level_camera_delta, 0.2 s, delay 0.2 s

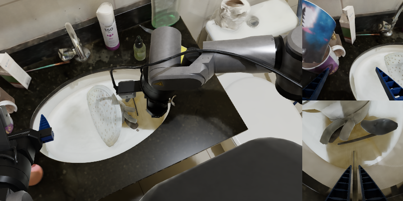R 16 772 288, -7 100 0, -1 0 100, 15. L -320 644 190, -26 58 77, 95 3 30, 101. Camera 739, 0 93 37, 100 0 0

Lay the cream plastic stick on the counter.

R505494498499500500485
